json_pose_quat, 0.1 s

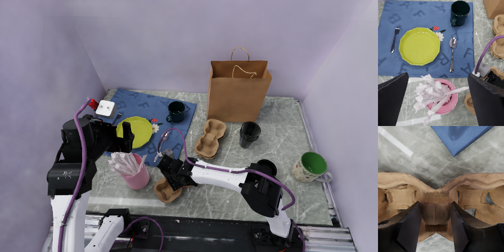R 193 104 32, 32 27 -91, 65 -76 0, 40. L 238 287 347, 89 -15 -43, -17 -99 0, 87. Camera -120 39 935, 56 3 -83, 5 -100 0
{"right": {"position": [0.193, 0.104, 0.032], "rotation": [0.075, -0.917, -0.337, -0.201], "gripper": 0.040}, "left": {"position": [0.238, 0.287, 0.347], "rotation": [0.047, 0.844, -0.071, 0.530], "gripper": 0.087}}

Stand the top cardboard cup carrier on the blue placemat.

{"right": {"position": [0.195, 0.102, 0.029], "rotation": [0.068, -0.918, -0.337, -0.199], "gripper": 0.065}, "left": {"rotation": [0.047, 0.843, -0.071, 0.531]}}
